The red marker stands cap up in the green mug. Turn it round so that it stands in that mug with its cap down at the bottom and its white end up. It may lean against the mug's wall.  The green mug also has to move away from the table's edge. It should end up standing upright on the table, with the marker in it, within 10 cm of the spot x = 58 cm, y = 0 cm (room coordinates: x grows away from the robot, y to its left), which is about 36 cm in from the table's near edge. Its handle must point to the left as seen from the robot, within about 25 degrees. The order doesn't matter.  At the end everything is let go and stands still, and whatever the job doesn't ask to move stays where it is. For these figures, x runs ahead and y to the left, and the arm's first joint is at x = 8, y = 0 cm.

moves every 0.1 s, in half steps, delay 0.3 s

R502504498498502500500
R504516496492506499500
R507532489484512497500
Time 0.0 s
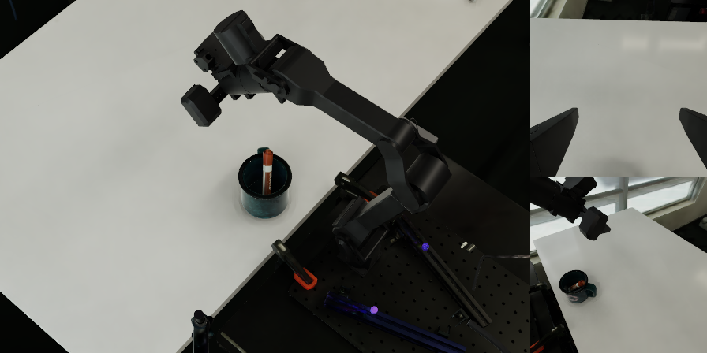C559 R474762453441567545561500579086

R513546483476518496500
R518558479469524492500
R524566474467530492500
R530572470465536491500
R536574467465540487500
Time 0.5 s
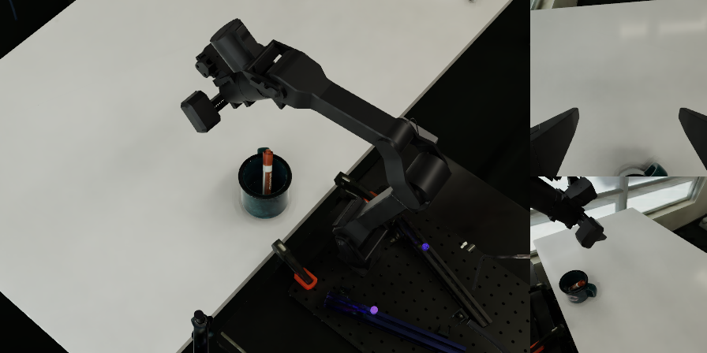C559 R477770449449575541570509571086

R542570465469542484500
R547570462471544484500
R551564464475544484500
R552558466479544482500
R550550468485542481500
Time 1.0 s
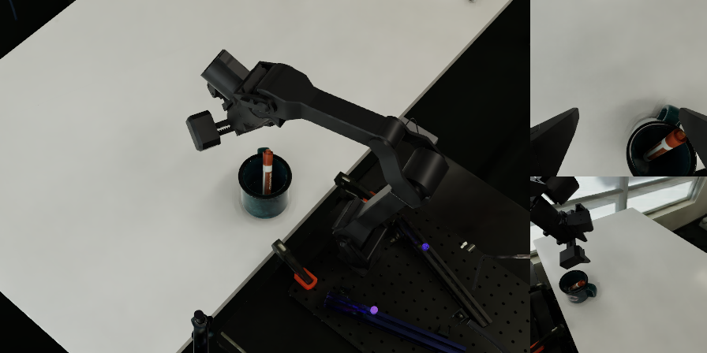C559 R487788441472590532591514539086

R548542472489538483500
R542534477491532485500
R535526481493526488500
R527518486497520490500
R518510493500512494500
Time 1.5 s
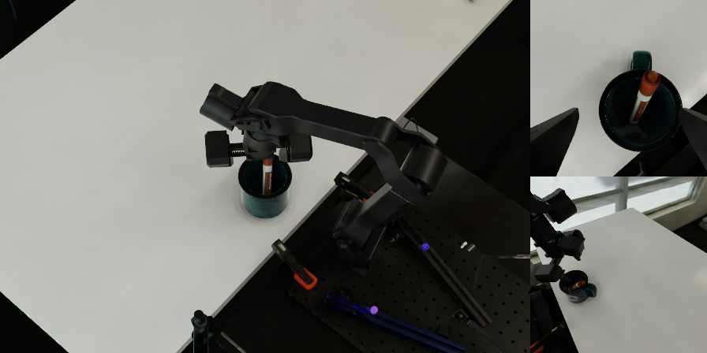C559 R499799433497596526600501505086

R506502498
hold
hold
hold
hold
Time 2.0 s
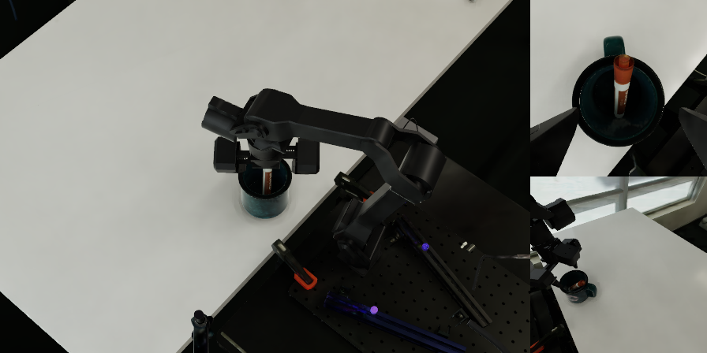C559 R503801431504597525600497495086

R498508502500502500460
R496514506500504500460
R498520506500506500460
R496520506500506500481
R496520506500506500500
R496520506500506500500
R498522506
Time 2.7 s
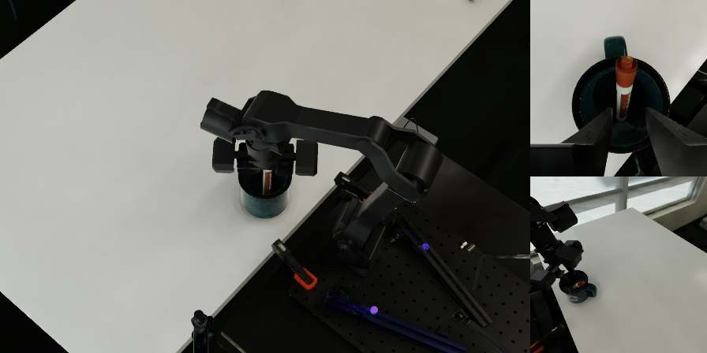C559 R502804432505597525600497493033

R501526508
R501526508
R500526506
R500524506
R502524506
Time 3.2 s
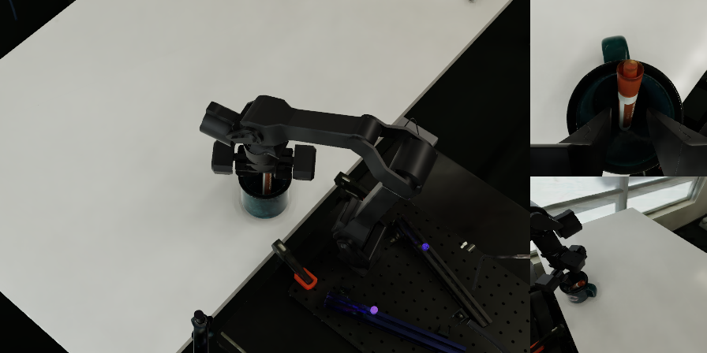C559 R502810434506597525599497489030

R502520506
R502520504
R500512502500500500479
R500504500500500500479
R502500500500500500492
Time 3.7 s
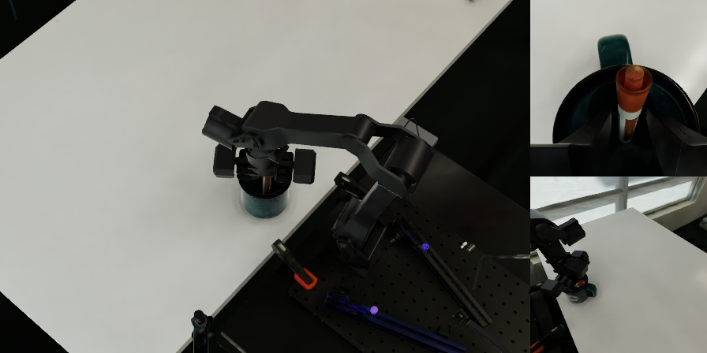C559 R503815435506597525599497489030

hold
hold
hold
R500486506494500500506
R501472510488500501500
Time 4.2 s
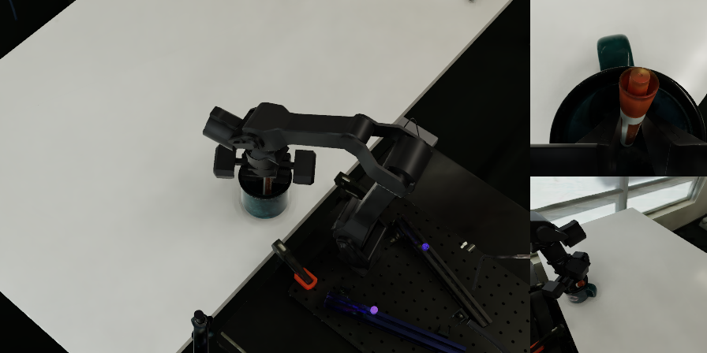C559 R503816436506597525599497489014

R501446516480500501500
R501432518474500502500
R501418520470500504500
R501416520468500504500
R501424516472498504500
R501434512474498504500
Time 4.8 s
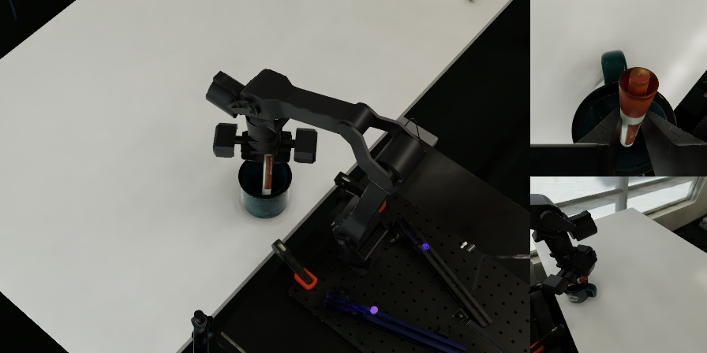C559 R502803439504600507599497489015

R498464506486500501500
R500488500
R500502500
hold
hold
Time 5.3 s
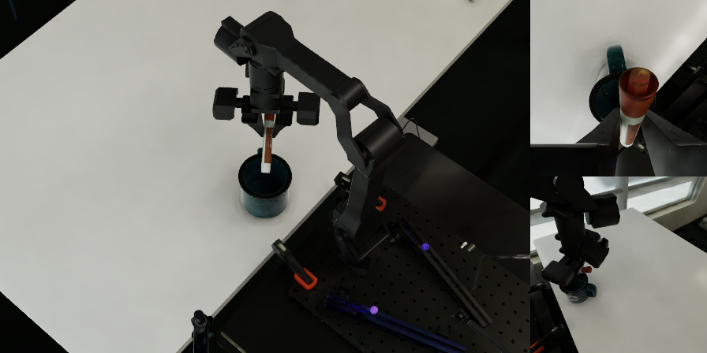C559 R502790442502599490599497490015

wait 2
R492502499498498500500
R474512496492490501500
R451528492484480499500
R429542483478472498500
R414556474472466496500
R405568463470464496500
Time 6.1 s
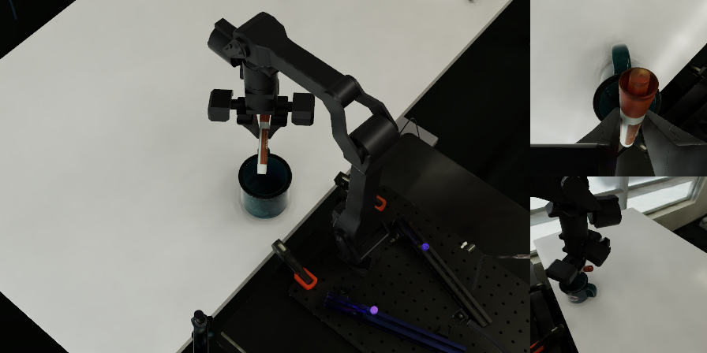C559 R498793442504599485600496496015

R404580449467462494500
R407588439466462495500
R421590432467464492500
R435586431471470492500
R451576435475474494500
